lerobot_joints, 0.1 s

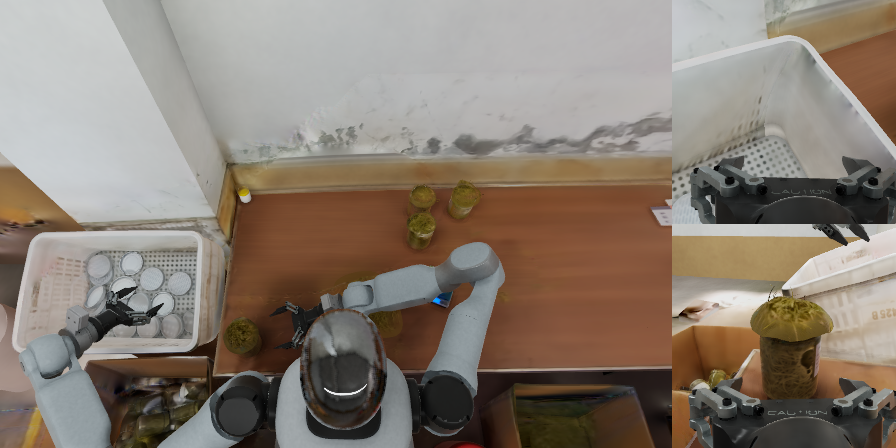R joints -152 -66 86 110 67 12 -11, 234 224 79, -23 91 -34, 97 24 0, 101. L joints 116 -39 -108 -94 -35 25 76, 305 569 197, 73 -38 -58, -49 -87 -4, 101. Camera -104 -5 1273, 52 3 -85, 2 -100 -2
{"right_j1.pos": -152.5, "right_j2.pos": -65.9, "right_j3.pos": 86.5, "right_j4.pos": 110.0, "right_j5.pos": 67.3, "right_j6.pos": 12.1, "right_j7.pos": -10.9, "right_grip.pos": 100, "left_j1.pos": 116.0, "left_j2.pos": -39.0, "left_j3.pos": -108.4, "left_j4.pos": -94.1, "left_j5.pos": -35.4, "left_j6.pos": 25.0, "left_j7.pos": 75.6, "left_grip.pos": 100}

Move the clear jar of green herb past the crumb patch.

{"right_j1.pos": -155.1, "right_j2.pos": -71.4, "right_j3.pos": 87.6, "right_j4.pos": 107.1, "right_j5.pos": 67.8, "right_j6.pos": 11.1, "right_j7.pos": -8.1, "right_grip.pos": 100, "left_j1.pos": 116.0, "left_j2.pos": -39.0, "left_j3.pos": -108.4, "left_j4.pos": -94.1, "left_j5.pos": -35.4, "left_j6.pos": 25.0, "left_j7.pos": 75.6, "left_grip.pos": 100}
